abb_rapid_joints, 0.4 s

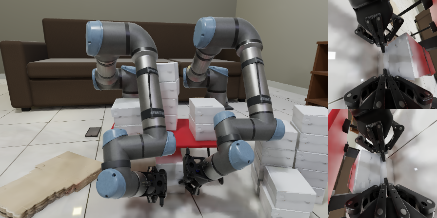R joints -81 -152 -82 -84 128 -80, 502 -137 57, -67 52 -53, 59 -5 -80, 0. L joints -95 -148 -86 -74 62 89, 506 -54 61, -57 -43 -70, -79 6 61, 1. Camera 1203 -216 569, -95 12 -28, 12 99 1
T_ROB_R: MoveAbsJ [-80.9,-152.5,-82.3,-83.6,128.3,-80.3], vmax, fine, tool0;
T_ROB_R: g_MoveTo 0.2;
T_ROB_L: MoveAbsJ [-94.7,-147.8,-85.6,-74.3,61.7,89.1], vmax, fine, tool0;
T_ROB_L: g_MoveTo 0.6;

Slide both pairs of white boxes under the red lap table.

T_ROB_R: MoveAbsJ [-80.9,-152.5,-82.2,-84.1,128.3,-80.4], vmax, fine, tool0;
T_ROB_R: g_MoveTo 0.0;
T_ROB_L: MoveAbsJ [-94.6,-147.6,-85.8,-74.3,61.7,89.2], vmax, fine, tool0;
T_ROB_L: g_MoveTo 0.4;
